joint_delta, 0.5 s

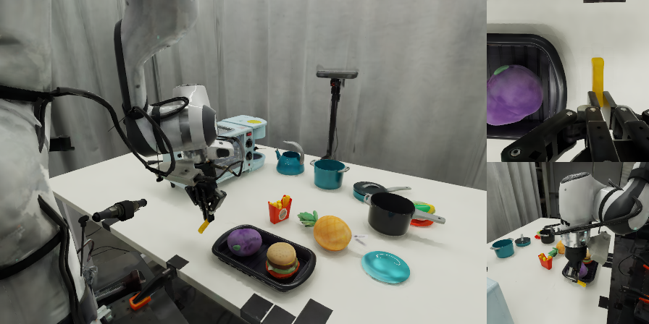R joints -8 14 33 -150 -35 160 43, 371 201 77, 4 -6 -100, -24 97 -7, 11. Camera 40 -375 494, 58 73 -37, 78 -63 -2

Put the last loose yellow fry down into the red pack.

R599468333520116577924490
